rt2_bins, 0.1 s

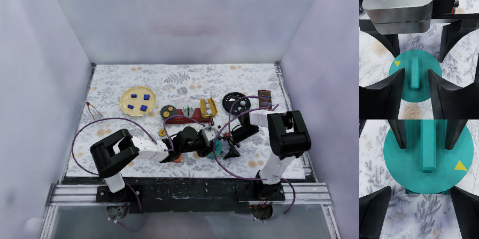R 200 -157 25, -28 78 -56, 95 31 -4, 90. L 193 -110 92, 28 -89 -37, -95 -30 1, 34. Camera -174 26 968, 50 1 -87, -1 -100 -2

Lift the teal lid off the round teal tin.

0 128 128 128 128 128 128 5 127 127 128 128 128 127 160
